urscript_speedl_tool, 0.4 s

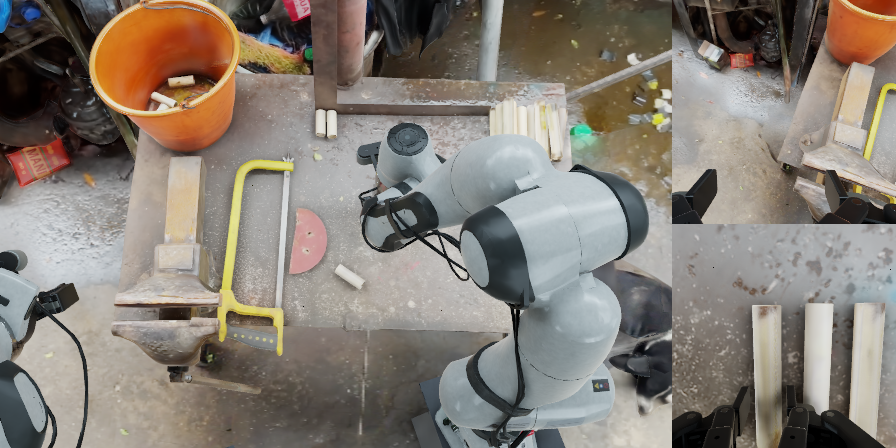R 118 1351 493, 0 100 0, 97 0 23, 35. L -449 975 216, -12 88 45, 95 -3 31, 90. Camera 1372, 0 95 32, 100 0 0

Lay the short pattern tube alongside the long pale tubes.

speedl(in_tool([-0.031, -0.034, -0.108, 0.00, -0.01, 0.23]), a=5) # right
rq_move(156) # right
speedl(in_tool([0.000, 0.000, 0.000, 0.00, 0.00, 0.00]), a=5) # left
rq_move(0) # left
